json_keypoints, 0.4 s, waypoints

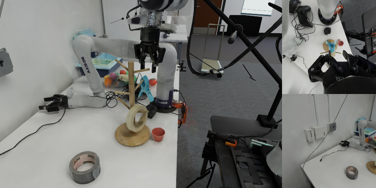R 494 -240 296, 2 8 -100, -89 46 2, 52. Camera 375 457 561, 18 -86 -48, -98 -21 0
{"arm": {"points": [491.3, -249.3, 415.5, 526.0, -256.0, 295.3, 461.8, -223.0, 296.6]}}

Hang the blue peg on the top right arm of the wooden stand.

{"arm": {"points": [502.8, -253.8, 356.5, 540.6, -259.1, 237.3, 476.2, -227.7, 237.0]}}
